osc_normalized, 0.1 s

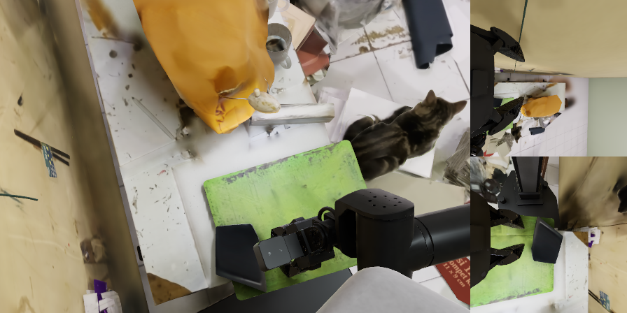R 215 -65 47, 5 33 -94, 99 -14 0, 41. L 485 228 660, 57 -9 -82, -16 -99 0, 92. Camera 212 38 1029, 23 -11 -97, -45 -89 0

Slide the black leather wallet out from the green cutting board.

[0.004, 0.044, -0.038, 0.000, 0.000, 0.000, 0.11, 0.000, 0.000, 0.000, 0.000, 0.000, 0.000, -1.00]
